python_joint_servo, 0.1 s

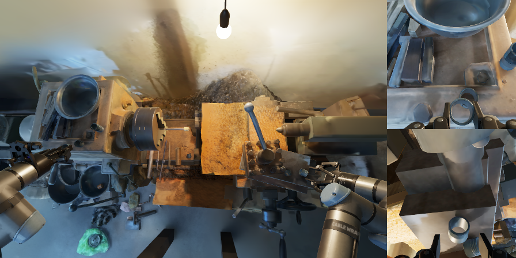R joints -122 -115 -87 -74 127 79, 538 -555 183, 24 55 -80, -92 39 0, 50. L joints -54 -90 -98 -54 72 31, 611 424 361, 55 0 -84, 0 -100 0, 29. Camera 521 -160 1051, 24 11 -97, 3 -99 -11
right.servo_j([-2.123, -2.002, -1.524, -1.299, 2.209, 1.376])
right.gripper.move(0.050)
left.servo_j([-0.943, -1.576, -1.705, -0.951, 1.249, 0.539])
left.gripper.move(0.029)

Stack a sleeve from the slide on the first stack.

right.servo_j([-2.109, -2.018, -1.562, -1.236, 2.212, 1.390])
left.servo_j([-0.987, -1.618, -1.688, -0.912, 1.269, 0.498])
left.gripper.move(0.000)
